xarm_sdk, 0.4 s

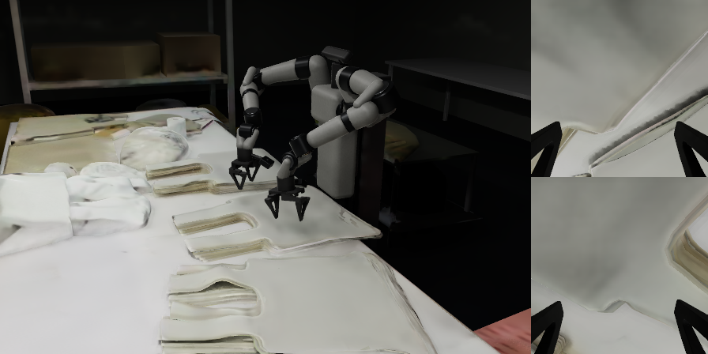R 346 -17 118, -2 0 -100, 72 70 -1, 89. L 303 285 101, -3 15 -99, -61 78 14, 89. Camera 937 1751 820, -33 -88 -34, -94 35 0
right.set_servo_cartesian([345.9, -17.4, 118.0, -179.2, -0.6, 134.3])
right.set_gripper_position(839)
left.set_servo_cartesian([302.5, 284.7, 101.1, 172.1, 4.0, -142.5])
left.set_gripper_position(841)

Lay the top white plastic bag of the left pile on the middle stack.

right.set_servo_cartesian([353.4, 8.0, 121.9, -179.3, -0.4, 141.3])
left.set_servo_cartesian([302.2, 299.3, 102.7, 171.0, 4.0, -149.9])
